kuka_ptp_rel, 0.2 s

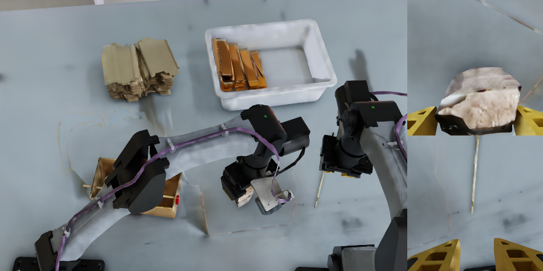R joints 6 72 61 -73 0 16, 213 -289 143, 11 1 -99, -19 -98 -3, 24. L joints -65 139 131 -85 -1 80, 198 -100 75, -1 7 -100, -58 81 6, 59. Camera -271 -20 1053, 52 2 -85, 4 -100 0

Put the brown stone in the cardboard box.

R: PTP_REL {A1 2.46, A2 1.07, A3 -4.54, A4 2.66, A5 -0.52, A6 4.48}
R: GRIP(23.7)
L: PTP_REL {A1 0.48, A2 -1.70, A3 -1.93, A4 0.23, A5 -0.02, A6 -4.91}
L: GRIP(19.4)
